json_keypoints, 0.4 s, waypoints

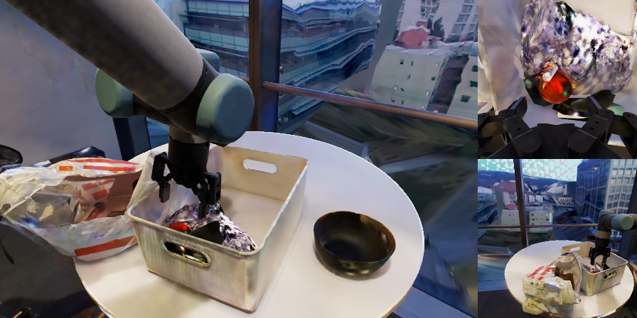R 468 16 171, -11 15 -98, -5 -99 -14, 85. Camera 70 -285 534, 81 36 -47, 39 -92 -2
{"arm": {"points": [482.0, -1.1, 289.3, 470.9, 68.1, 178.7, 465.8, -35.3, 164.0]}}

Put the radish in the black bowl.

{"arm": {"points": [478.1, 4.2, 271.7, 466.0, 73.5, 161.2, 461.5, -30.3, 146.5]}}
